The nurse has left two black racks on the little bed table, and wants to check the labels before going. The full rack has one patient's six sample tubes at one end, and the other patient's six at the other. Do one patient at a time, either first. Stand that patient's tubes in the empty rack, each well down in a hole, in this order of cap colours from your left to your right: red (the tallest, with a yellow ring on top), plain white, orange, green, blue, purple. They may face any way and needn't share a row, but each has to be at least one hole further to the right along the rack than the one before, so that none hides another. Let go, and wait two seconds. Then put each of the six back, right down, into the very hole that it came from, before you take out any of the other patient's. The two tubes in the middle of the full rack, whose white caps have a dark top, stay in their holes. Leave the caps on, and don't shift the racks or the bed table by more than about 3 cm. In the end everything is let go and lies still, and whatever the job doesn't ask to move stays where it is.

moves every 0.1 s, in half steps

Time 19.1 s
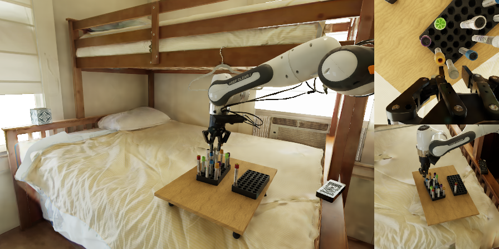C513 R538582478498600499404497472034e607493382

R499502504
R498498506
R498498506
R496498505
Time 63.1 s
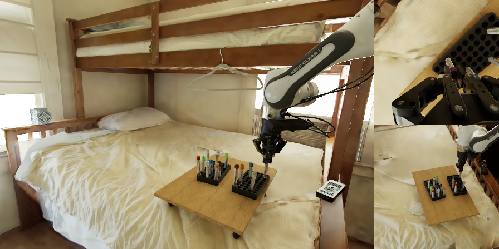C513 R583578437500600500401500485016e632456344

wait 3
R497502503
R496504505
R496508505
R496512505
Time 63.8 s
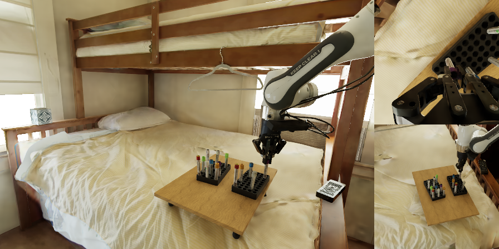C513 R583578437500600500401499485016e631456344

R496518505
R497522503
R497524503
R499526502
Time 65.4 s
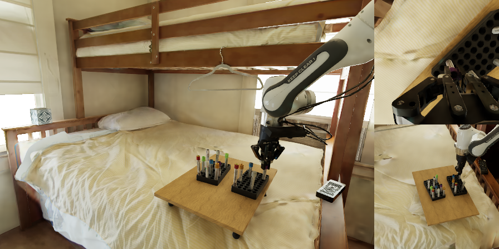C513 R582584438499600499401499485016e630457348

hold
hold
hold
R501498498501500498519
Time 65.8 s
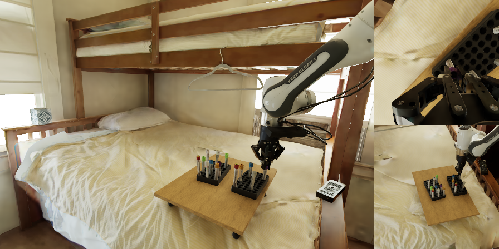C513 R583584438500600500401500485016e630457348

R501498498501500498519
R500498497500500500519
R498496499500500500510
R497480497
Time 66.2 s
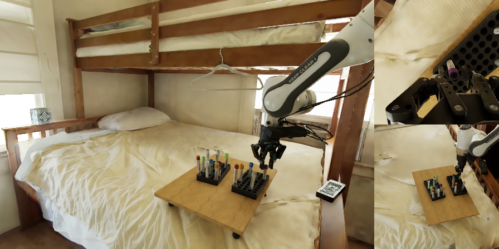C513 R583584438500600500401500485035e630457347

R498464496
R497438497
R495418496
R463422519496496499500
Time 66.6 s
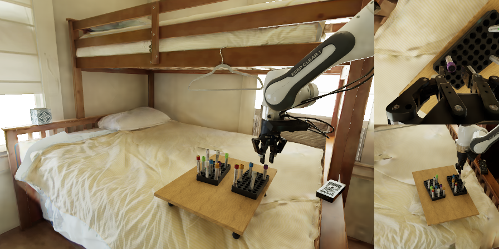C513 R583576438500600502401501485034e631456344

R431434541494494500500
R391464570494490500500
R366492591493488499500
R361516600491486498500
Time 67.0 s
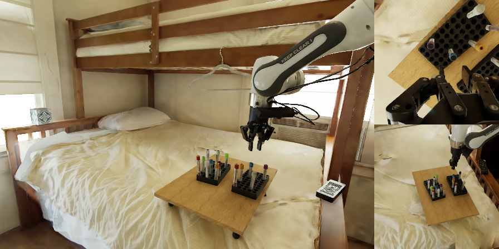C513 R569567445499600504402500480034e628458347

R367530602491486498500
R387534593491488498500
R406530583491490498500
R432522563491494498500
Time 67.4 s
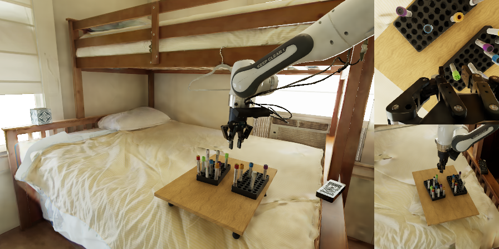C513 R554570456499600503403500474034e621466361

R450516547493496496500
R469512531494498498500
R482510519494498498500
R490508512494500498500
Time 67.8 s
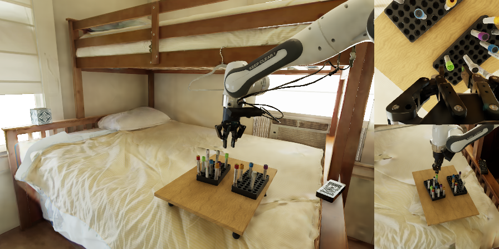C513 R549570460499600503404500473034e618470366

R494508508494500498500
R495510506494500498500
R496510505494500498500
R495512506
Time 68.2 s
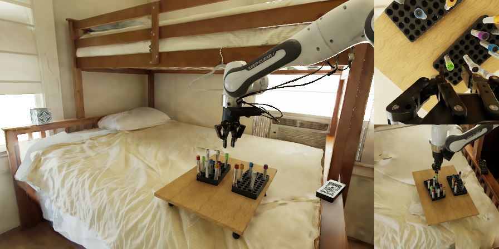C513 R549570461500600501404500473034e618470366

R495508503
R496504502
R499500502
hold
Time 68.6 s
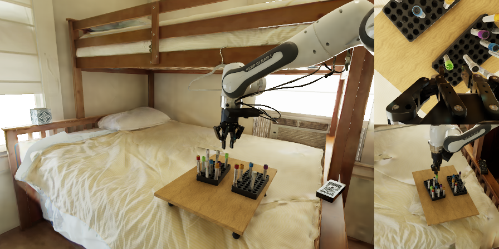C513 R548572461500600500404500473034e617472368

R501496498
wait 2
R503500497
R503500497
R503500497
R503500497
R503500497
R502512501
R499526504
R499548504
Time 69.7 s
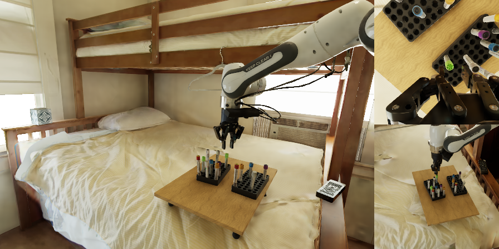C513 R549573461500600499404500473034e616472369

R498566506
R496564507
R498554506
R498534509
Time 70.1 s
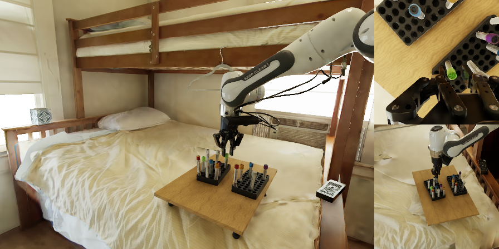C513 R549580461501600498404501472034e616474371

R498516509
R499508510
R498504512
R499504510
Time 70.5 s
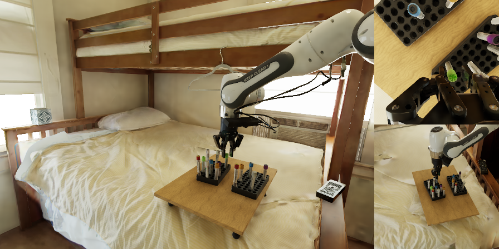C513 R548582461501600498404500472034e615475371

R499506510
R501506508
R502506504
R500502503
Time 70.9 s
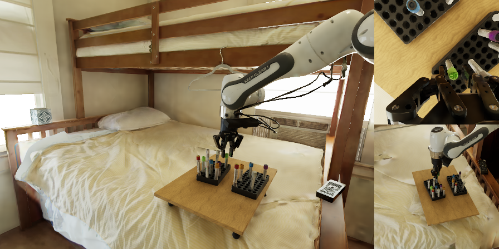C513 R548582462500600500404500473034e616475371

R500500500
hold
hold
R500500500500500500466
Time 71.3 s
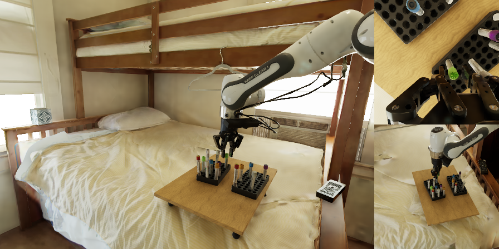C513 R548582462500600500404500473033e616475371

R500498500500500500466
R501498498500500500469
R501498496500500500478
R504484493500500500485
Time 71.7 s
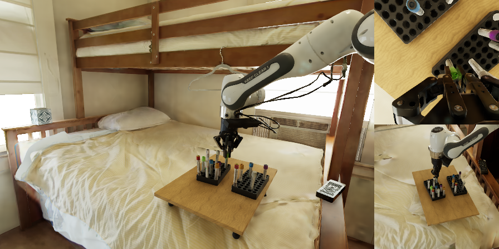C513 R548582462500600500404500473015e616474371

R503468490500500500485
R505422488500500500485
R507378485
R526350457
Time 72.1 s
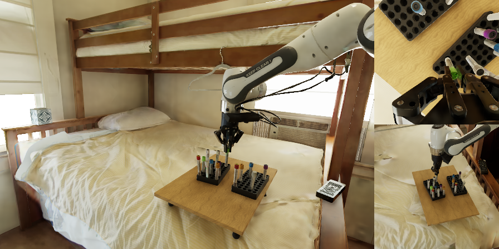C513 R549573462500600502404500473015e617471367

R544338430
R568370385494498500490
R591406352492498501490
R605466332492496501490
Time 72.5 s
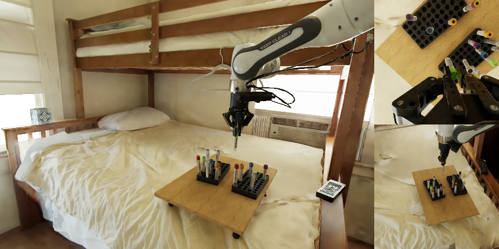C513 R557554451501600502403501474015e624461354

R610508326494496500490
R590564356496496502490
R566604391
R538616430
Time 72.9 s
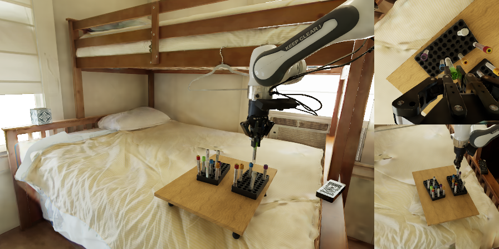C513 R569560434502600501403502474015e631454339

R519612461498496506490
R505580481498498506490
R498554496
R493526502
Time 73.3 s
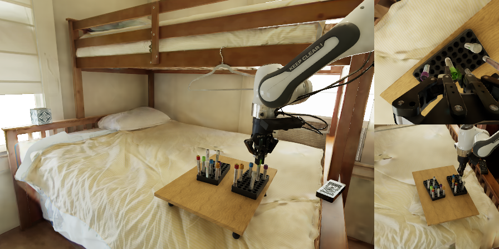C513 R572575428501600501403502474015e630455340

R492510504
R492502504
R492498504
R493498502
R493498502
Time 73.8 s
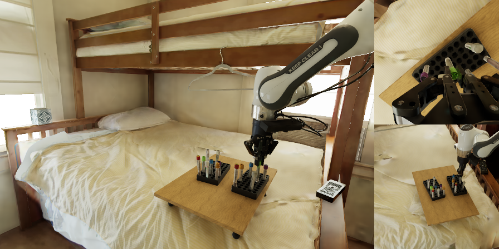C513 R572576429501600501403501474015e630455340

R493498502
R493498502
R493498502
R495498503
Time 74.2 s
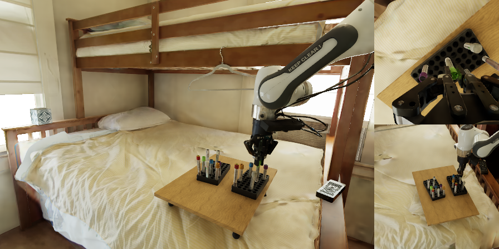C513 R571576429500600500404500473015e630455340

R496500502
hold
hold
hold
hold
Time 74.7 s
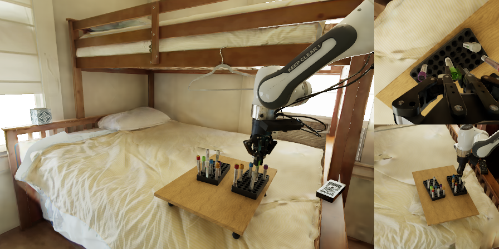C513 R571576429499600500404500473015e630455341

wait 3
R500500500
R499502502
R500506503
R500510503
R500516503
R499522504
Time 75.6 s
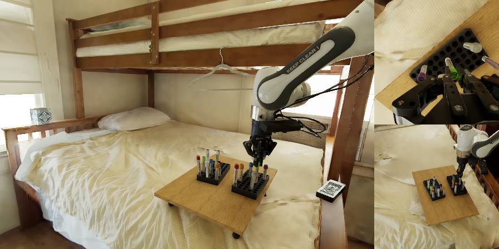C513 R571578429500600499404499473015e630455342

R499526504
R500528503
R502524501
R503520500
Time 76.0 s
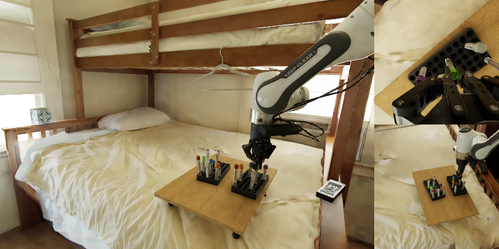C513 R570581429499600499404499473015e629456344

R503512500
R503506500
R504504501
R504504501
R504504501
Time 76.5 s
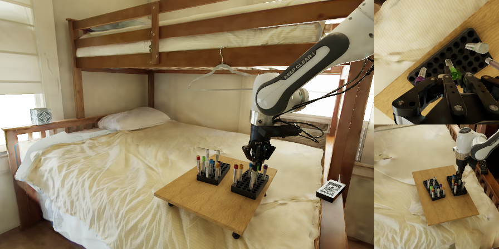C513 R570582429499600499404499473015e629456345

R506502500
R506502500
R506500500
R504498498
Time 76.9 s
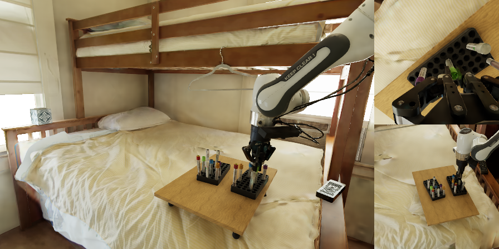C513 R570582429499600500404499473015e629456345

R504498498
R504498498
R503498497
R503498497
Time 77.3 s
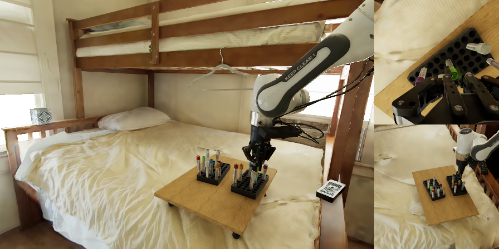C513 R571582429499600500404499473015e629456344

R503498497
R501498498500500500519
R501496498500500500519
R500496497500500500519
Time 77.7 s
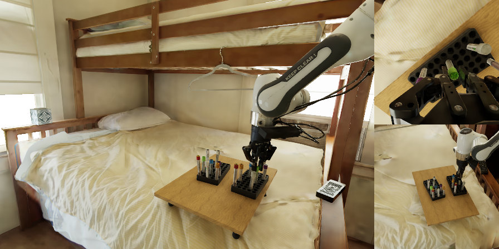C513 R571582429500600500404500473028e629456344

R498496499498500499511
R500484497
R501472496
R500452497
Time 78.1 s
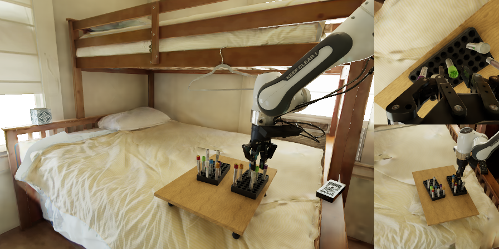C513 R571581429500600501404500473035e629456343

R500438497
R497442497
R497450497
R495470496
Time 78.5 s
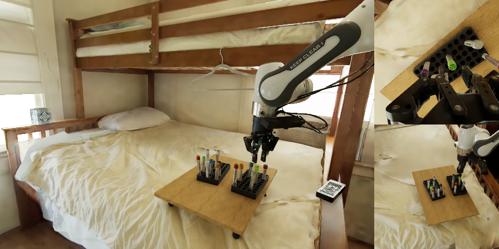C513 R572573430500600502404501473035e631455339

R494484495
R493494496494498500500
R493496496494498500500
R491498498
